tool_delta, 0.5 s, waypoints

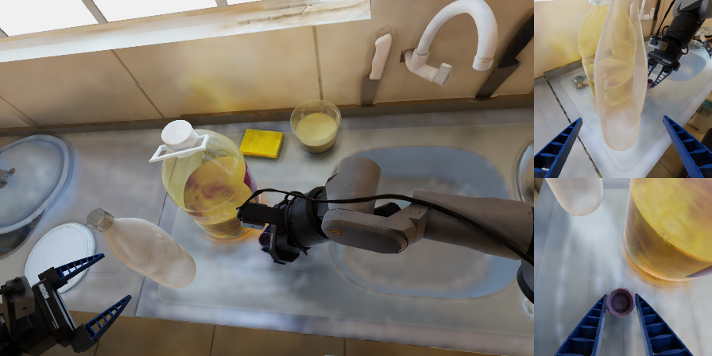R -144 664 218, -64 77 7, 11 0 99, 35. L -398 519 118, 68 34 65, 69 0 -72, 100. Camera 706, -19 86 48, 98 21 0

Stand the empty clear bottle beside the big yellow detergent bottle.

R705420398509580489465 L500500500501501500501
